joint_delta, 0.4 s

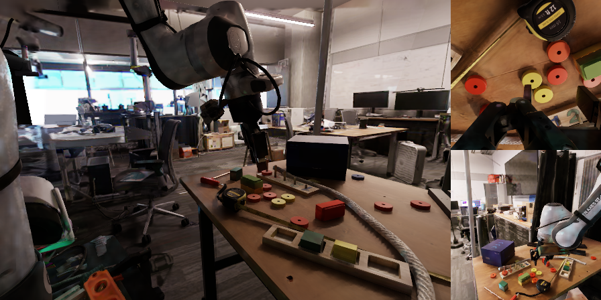R joints 12 -8 -6 -151 -14 156 51, 479 48 111, 23 -5 -97, 53 84 8, 49. Camera 78 -308 255, 63 75 -20, 77 -64 -3

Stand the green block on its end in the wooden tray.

R532566532547460565433501
